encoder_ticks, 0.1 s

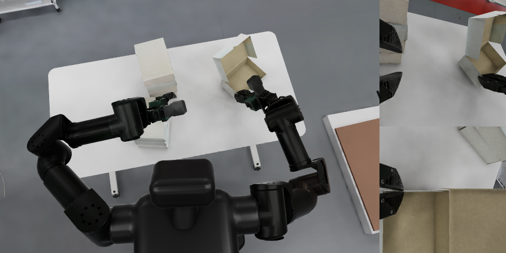R joints -14 -42 12 -103 -19 53 35, 530 -266 71, 53 43 -73, 62 -78 -1, 2. L joints -75 44 -78 -130 52 70 4, 465 17 197, 51 -41 -76, -86 -18 -48, 34. Camera 4 -26 1320, 30 -1 -95, -7 -100 -1
1883,1575,2184,876,1833,2646,2444,2,1189,2545,1160,566,2642,2843,2092,34

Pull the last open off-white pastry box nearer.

1899,1514,2219,879,1838,2554,2523,0,1189,2545,1160,566,2642,2843,2092,34
